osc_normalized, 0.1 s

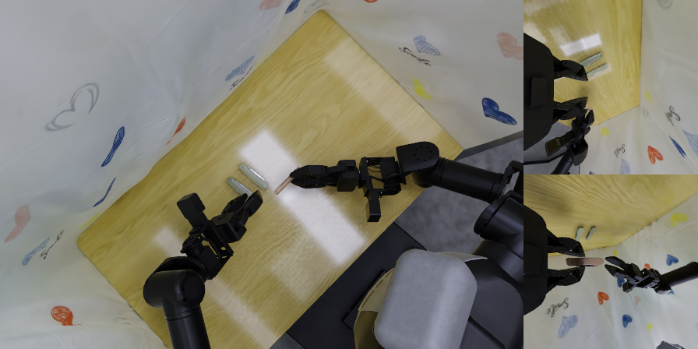R 384 -98 134, 74 67 2, 24 -30 92, 23. L 438 12 156, 9 -74 -66, -48 -62 63, 39. Camera 359 62 1412, 7 -9 -99, -76 -65 0

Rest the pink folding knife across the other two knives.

[0.010, 0.015, 0.029, -0.029, -0.110, 0.031, 0.94, -0.014, -0.001, 0.031, -0.044, 0.037, -0.054, 0.14]
